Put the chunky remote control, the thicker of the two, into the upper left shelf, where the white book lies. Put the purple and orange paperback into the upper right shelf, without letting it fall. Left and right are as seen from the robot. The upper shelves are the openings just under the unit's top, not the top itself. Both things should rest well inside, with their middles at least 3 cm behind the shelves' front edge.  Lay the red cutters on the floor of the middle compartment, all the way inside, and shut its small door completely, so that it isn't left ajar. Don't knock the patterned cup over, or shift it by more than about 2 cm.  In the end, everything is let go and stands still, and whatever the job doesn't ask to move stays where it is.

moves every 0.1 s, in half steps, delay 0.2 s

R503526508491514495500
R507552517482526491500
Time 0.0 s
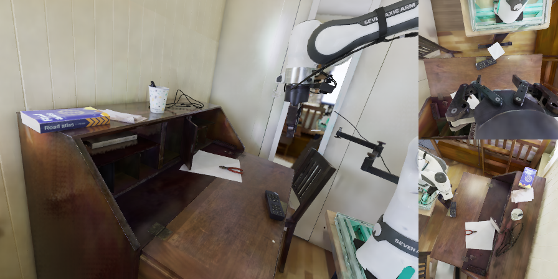C519 R580543417515599494454501411088e658444347

R510574523473538486500
R509586531467546485500
R505586539468548484500
R501584541466548483500
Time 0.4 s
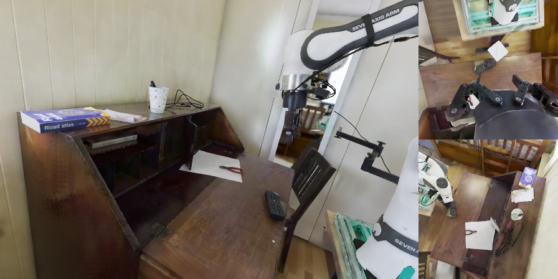C519 R582549417517597485444497417088e654443351

R500582540466548483500
R500578538466548483500
R501576537467548481500
R502576535467548481500
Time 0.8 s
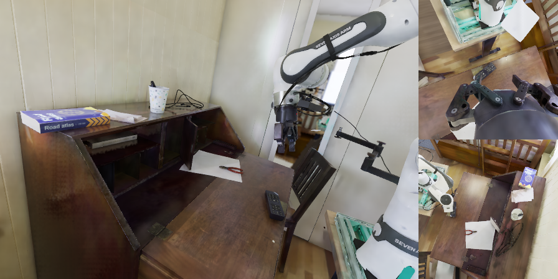C519 R584564421518591463424488436088e637443364

R502574535467548481500
R502576535466548483500
R501576537464548482500
R500576538464548482500
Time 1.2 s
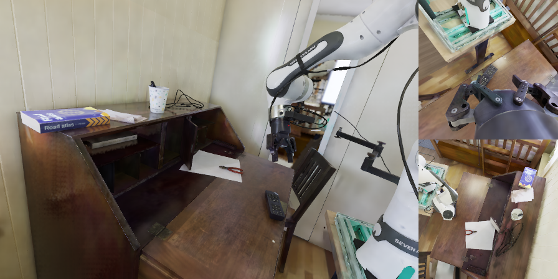C519 R585574424515584448412487454088e624447375

R500578538464548482500
R500580540466548483500
R500576538468546484500
R500568536470540484500
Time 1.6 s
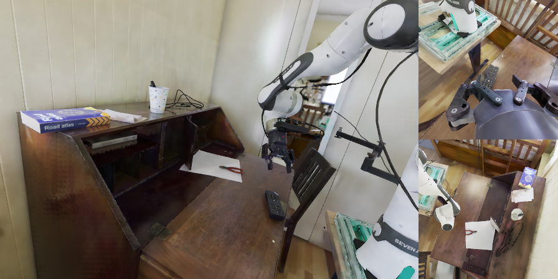C519 R587585428507573432403488478088e613457389

R497556532473534486500
R494534524482524491500
R492524520486520493500
R491518518488518494500
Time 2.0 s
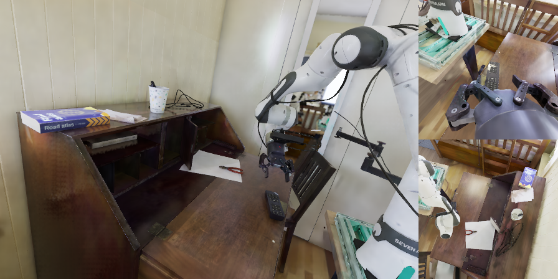C519 R588596432498563423400494498088e607468401

R492514516488518494500
R494514515488516496500
R495514513488516496500
R494514512488516496500
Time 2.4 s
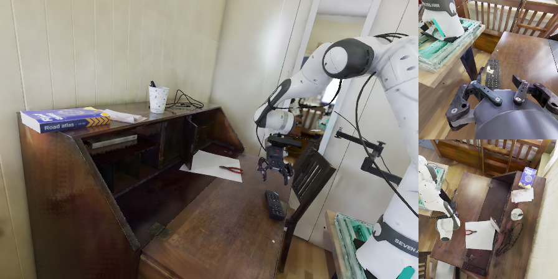C519 R588601434494559420400497506088e605474406

R494514512488514496500
R494512512490514497500
R493506510492510498500
R492502507494508499500
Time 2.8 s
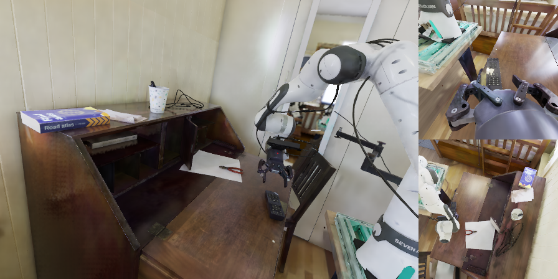C519 R589603435491557418401499510088e605477409

R490496506496506500500
R488494505496506500500
R489492503496506500500
R489492503496506500500
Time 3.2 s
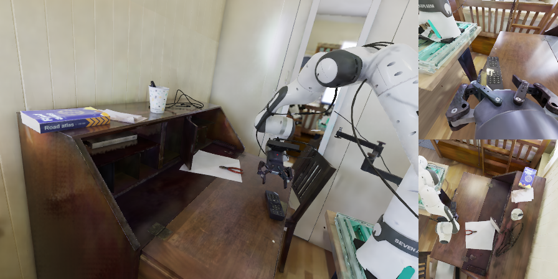C519 R589604435490556418401500512088e605479411

R492494503
R495498502
hold
hold
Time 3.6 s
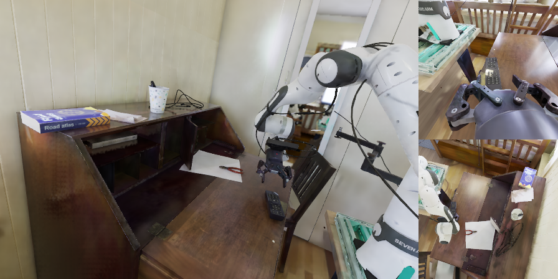C519 R588603436488554417401500514088e605479411

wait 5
R503522495
R505542489
R507556486
R507562486
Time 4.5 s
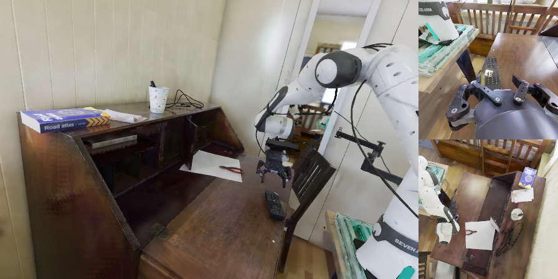C519 R587605435488553416401501515088e605481412

R506558492
R504548497
R504538502504498505500
R504532506504498505500
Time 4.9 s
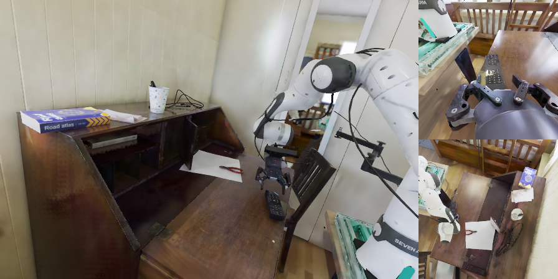C519 R588612433488553416401502515088e604484414

R503528508504498505500
R503528508504498505500
R503530508504498505500
R504526506504498505500
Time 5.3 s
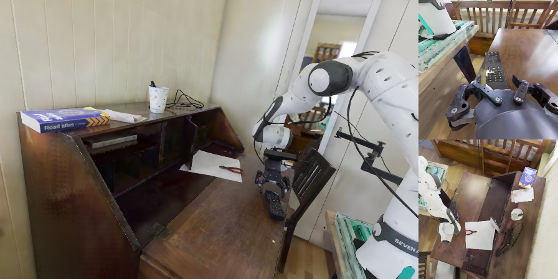C519 R588615433488553416401502515088e604486415

R502522505504498505500
R502516505504498505500
R502512505505498503500
R504510506507498504500
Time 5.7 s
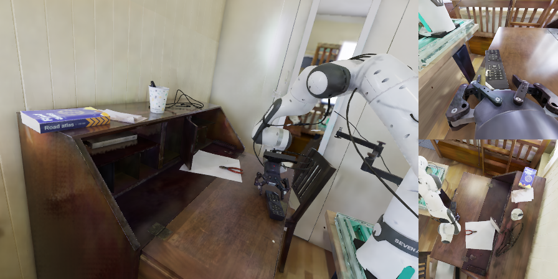C519 R588617433488552416401502515088e603488416

R504508506505498503500
R504506502
R503504499
R504502497
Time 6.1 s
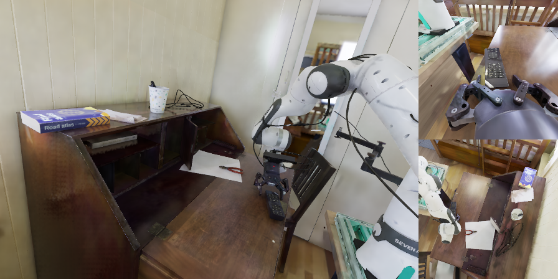C519 R588618434488554417401501515088e603488416

R502502496
R502500496
R502500496
hold
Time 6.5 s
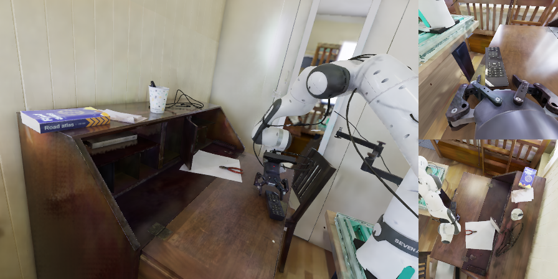C519 R588619434488554417401501515088e603488416

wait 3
R500498500502500501460
R500498500502500501460
R500498500500500500460
R501496498500500500460
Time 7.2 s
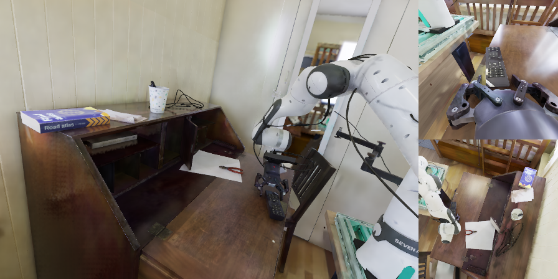C519 R588619433488554417401500514075e603488416

R501498498500500500460
R502500496500500500460
R501502498500500500460
R501500498500500500460
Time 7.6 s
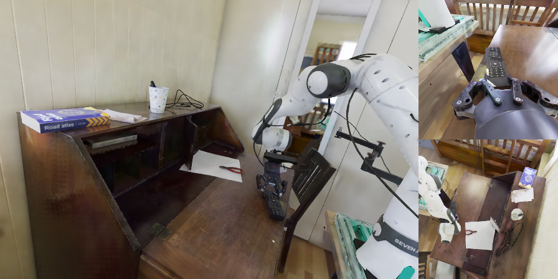C519 R588618434488554417401500514055e603488416

R501500498500500500460
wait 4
R498452499
R496404498
R465372489500512500490
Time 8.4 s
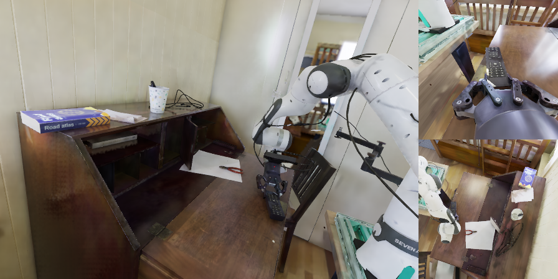C519 R588618433488554417401500515055e604487415

R435350478498524499490
R415370468497532496490
R404400460496534498490
R404428455495534497490
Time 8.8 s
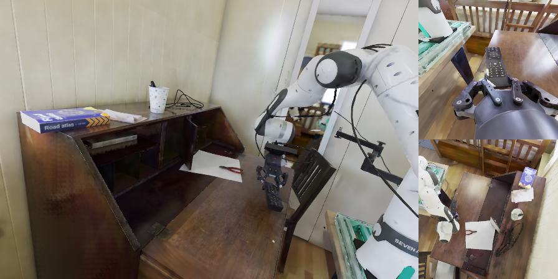C519 R581604433480555419403499523055e606478410

R426456464496528498490
R426464469496528498490
R422462471496530498490
R411456472496534498490
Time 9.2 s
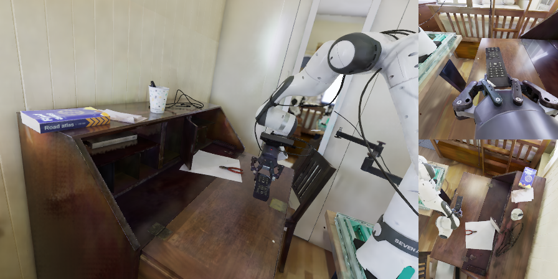C519 R570596428470554421406499535055e608470404

R426458478498528499490
R422454476498528499490
R418452476498530499490
R410450474498534499490
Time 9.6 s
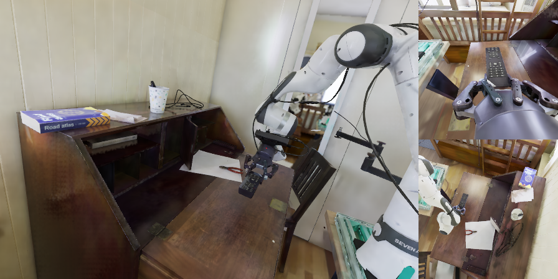C519 R558593423459553426413499549055e608465399

R424456477498528499490
R422454476498528499490
R418452476497530501490
R409448476497534501490
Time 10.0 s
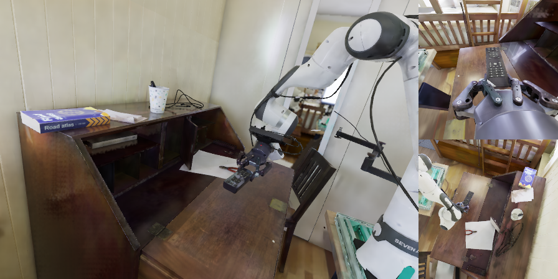C519 R548589420450554432419500559055e609461394

R425454479497528501490
R423452479497528501490
R417452478496530503490
R406450477496534503490
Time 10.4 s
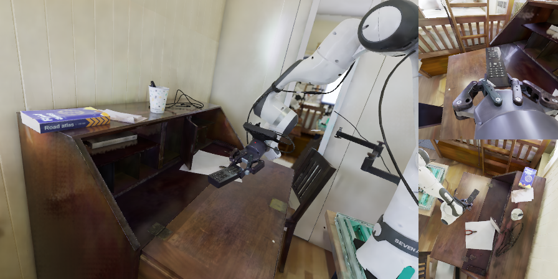C519 R536585416440554440429500571055e610457387

R421454479496528503490
R420456477496528503490
R414456478496530503490
R405454478496532503490
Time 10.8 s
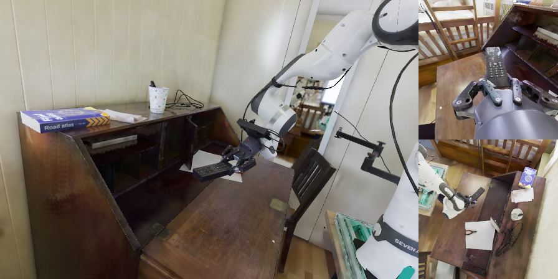C519 R526582413433553449439500579055e611454383

R419458479496526503490
R415460477497528505490
R410462478497530505490
R399464477497534505490
